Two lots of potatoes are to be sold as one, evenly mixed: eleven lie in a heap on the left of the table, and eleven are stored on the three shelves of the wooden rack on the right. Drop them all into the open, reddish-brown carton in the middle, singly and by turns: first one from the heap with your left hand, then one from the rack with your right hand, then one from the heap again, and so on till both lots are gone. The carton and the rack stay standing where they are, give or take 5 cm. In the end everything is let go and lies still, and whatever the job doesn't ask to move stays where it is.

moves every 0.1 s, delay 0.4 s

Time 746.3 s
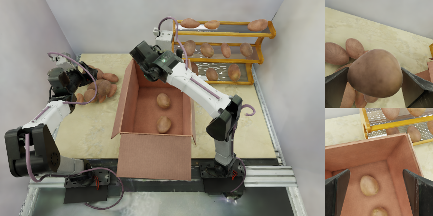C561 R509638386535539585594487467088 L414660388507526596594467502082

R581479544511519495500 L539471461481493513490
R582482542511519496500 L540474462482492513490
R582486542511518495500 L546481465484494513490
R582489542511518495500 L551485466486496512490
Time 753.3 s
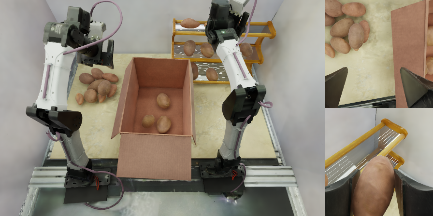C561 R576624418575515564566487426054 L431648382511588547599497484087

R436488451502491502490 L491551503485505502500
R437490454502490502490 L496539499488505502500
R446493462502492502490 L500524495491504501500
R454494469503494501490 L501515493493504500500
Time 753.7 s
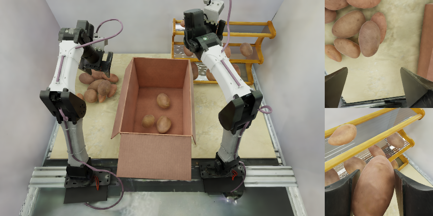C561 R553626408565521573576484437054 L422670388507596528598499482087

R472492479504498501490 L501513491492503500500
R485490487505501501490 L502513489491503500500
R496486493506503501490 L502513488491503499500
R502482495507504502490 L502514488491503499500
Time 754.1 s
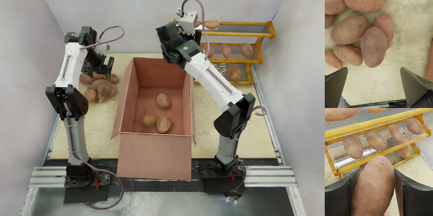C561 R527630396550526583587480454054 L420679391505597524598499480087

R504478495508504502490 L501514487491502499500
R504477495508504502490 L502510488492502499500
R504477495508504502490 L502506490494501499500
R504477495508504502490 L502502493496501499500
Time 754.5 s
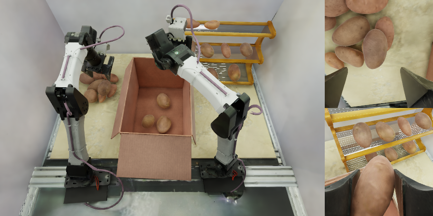C561 R522633394547528583588478458054 L420679392505597523598500479087

R504479495508504502490 L502498497
R503483495506503501490 L502496500
R503487496504502501490 L502497501
R503489498503501502490 L501499501
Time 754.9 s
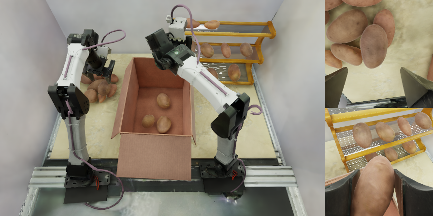C561 R522632394548527583588480456054 L420683388505599516598499478087

R503491499503501502490 L501499502
R502495499
R501497499
R501498499
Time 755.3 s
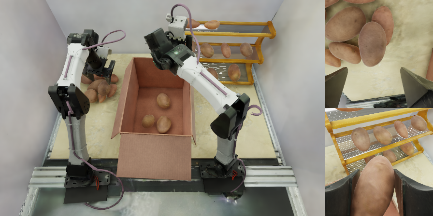C561 R522630393550524583586481454054 L420682388506599515597498478087

hold
hold
R500502500
R499504501
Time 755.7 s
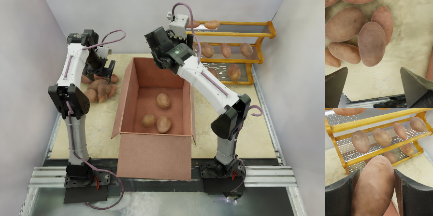C561 R523628393550523583586483452054 L420682388506599515597497478087

R499504501
R500504501
R500504501
R500504500
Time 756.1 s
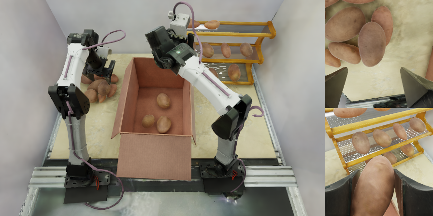C561 R523627393550522584586484452054 L420682388506599516597497477087

R500504500
R500504500
R500503500
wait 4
R493507498499498503490 L497506507502501502500
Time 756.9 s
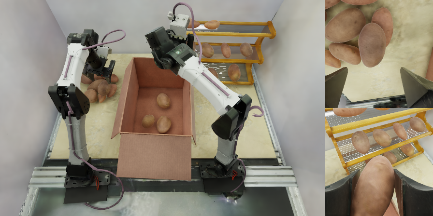C561 R523628393550523583586483452054 L420682389506599516597497477087

R487514496499497506490 L495512515504503503500
R471529490497493508490 L497531517502504504500
R456543483494489509490 L500549516498505506500
R445558478491485511490 L499559502493504506500
R441569476489484512490 L497558491491503505500
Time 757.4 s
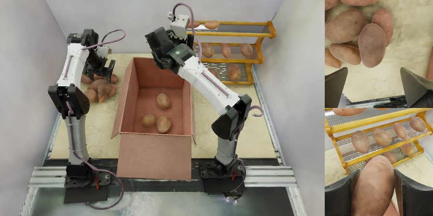C561 R523629393550523583586485452054 L420682390506598518597498477087

R453578478487485513490 L498544484492503504500
R463582481487486514490 L498526486496502503500
R477584483486489513490 L499507495500502502500
R484581485487490512490 L499497498502502502500
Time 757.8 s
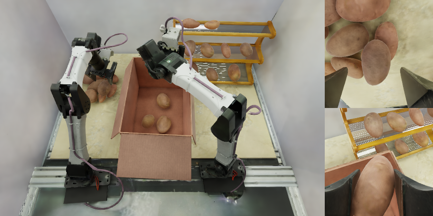C561 R510644387539533586592486464054 L419695392504599514597499475087

R489568487488492511490 L499490499503502502500
R493560489490494509490 L499490498502502502500
R495540494493496508522 L499490496502502502500
R497527498496498506522 L499490495501502502500
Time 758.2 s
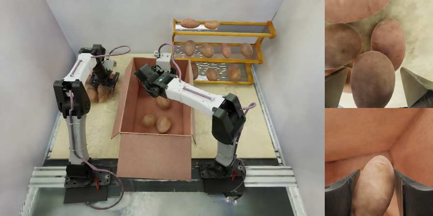C561 R505673379528549583596486476054 L419704389504600508597498475087

R498513500497499504521 L499491495501501502460
R501508501498500501500 L500493497501501502460
R504499501497499497500 L501498497499501501460
R505493501497498494500 L501502497499501501460
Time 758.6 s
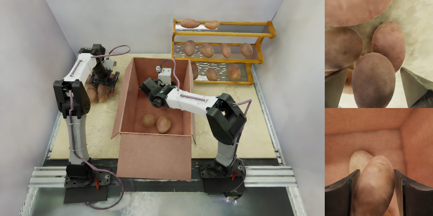C561 R505688375522558579598487482064 L419704389504599510597499474087

R500472507500496492500 L501501495497500500460
R494450514503494491500 L501501491496500500460
R490425523507492493500 L502493490495500499490
R494412527509491494500 L504486488495500498490
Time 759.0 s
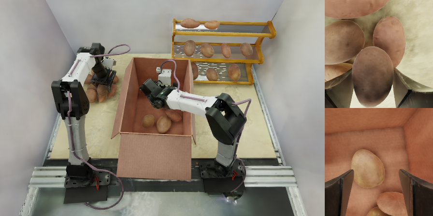C561 R504690375520558579598488483075 L419702389502599511596501473056

R505408529511490495505 L503466490497498495490
R513407531512490496505 L502448495502496492490
R529414537512491497508 L507427498510495488490
R535420543513491500500 L511418494513494486490
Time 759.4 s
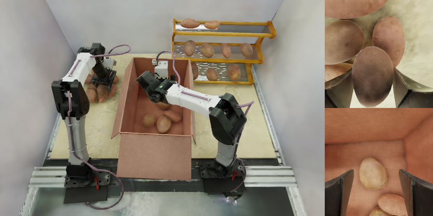C561 R499672380515552584599488489075 L419701387502600509596500473056

R547436548513491500508 L521409485515494485490
R553447552513492501505 L529402485518494485490
R558458554513492501500 L536404483521495485490
R559467555513493500500 L541410481521495486490
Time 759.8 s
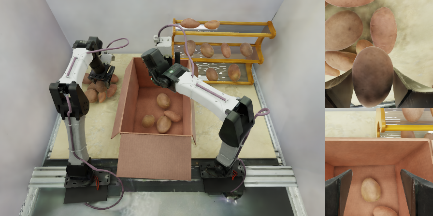C561 R504648389511541590599490492082 L420690387506599513596498473056

R559478555512494499500 L548416482522496487490
R559486555512495499500 L550419485523495488490
R550498551509496498500 L556425489524494489490
R542511549506496498500 L559431489525493491490
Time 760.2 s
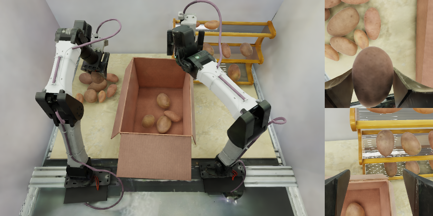C561 R528631407512529595599494489088 L427659382514593534597494476056

R524522542501495497500 L568446488522494493490
R511524534499495497500 L575456489522496494490
R500516523499494498500 L571474494517497495490
R496507516501494499500 L563488499513497496490
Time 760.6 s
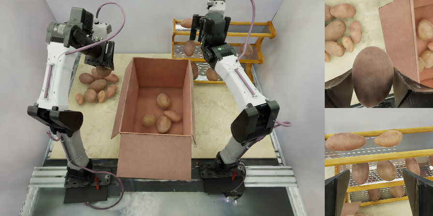C561 R551625419517517597598496483088 L444638375520583552596493474056

R495502513501495499500 L542496505509495496490
R496502512501496499500 L528500510507494497490
R497504512501496498500 L516498515506494496490
R497504512500496498500 L510494517506494496490
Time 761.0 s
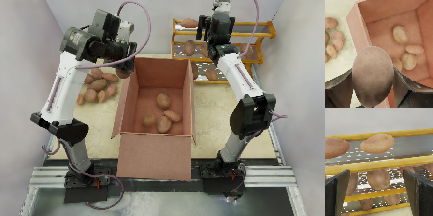C561 R555631425516519597599495484088 L466631367524576560594496467056

R497503511500497499500 L508493517506495495490
R499502508 L508494517506496495490
R500499503 L509494516506496495490
R500496500 L509494516505497495490
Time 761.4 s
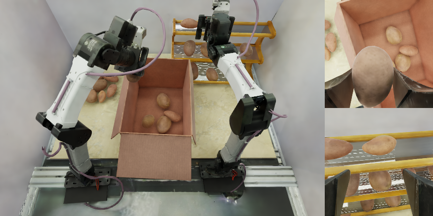C561 R554630426514518597599495486088 L473632364523576561594498467056

R500496499 L508493514505497495490
R501496499 L507495511504498496490
R501498499 L505497509503499497490
R501498499 L503499506
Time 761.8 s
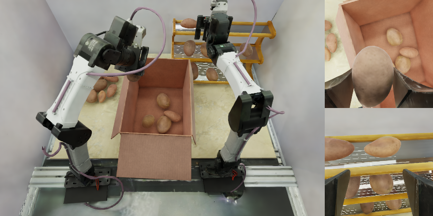C561 R553632428512519597599494489088 L474632366522574563595498469056

R500498499 L501502503
R500498499 L500504501
R500498499 L499504500
R500498499 L499504500
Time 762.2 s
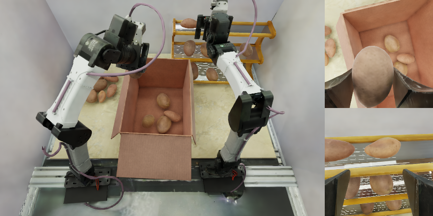C561 R553632428512518598599494489088 L475630368524570567595495471056

L499504500
L499503499
L499501499
L499501498
